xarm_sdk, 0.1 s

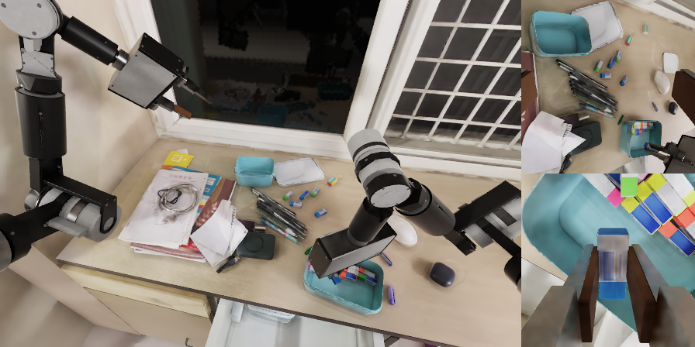R 384 -164 85, 7 3 -100, 35 -94 -1, 14. L 667 152 340, 26 -66 -70, -22 -75 63, 74. Base. Camera 134 2 629, 72 0 -69, 0 -100 0
right.set_servo_cartesian([383.9, -164.2, 84.6, -179.5, -4.4, 20.7])
right.set_gripper_position(161)
left.set_servo_cartesian([667.1, 151.5, 340.3, 138.2, -19.7, 0.4])
left.set_gripper_position(850)
base.move(0.0, 0.0, 0.0)

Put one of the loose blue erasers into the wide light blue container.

right.set_servo_cartesian([379.9, -168.0, 82.7, -180.0, -3.8, 21.8])
right.set_gripper_position(0)
left.set_servo_cartesian([667.1, 151.4, 340.5, 138.3, -19.7, 0.4])
base.move(-0.2, -0.2, 0.0)
